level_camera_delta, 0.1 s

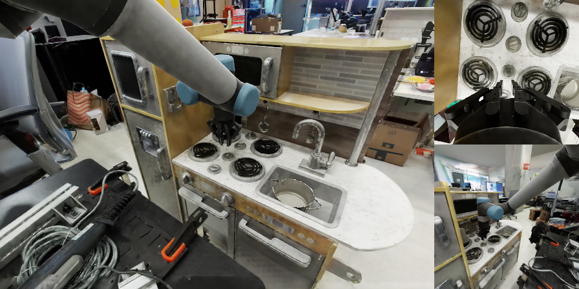R 18 426 675, 3 100 7, 91 0 -41, 21. Camera 581, -2 55 84, 100 3 0

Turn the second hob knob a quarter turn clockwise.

R498505499500500500501
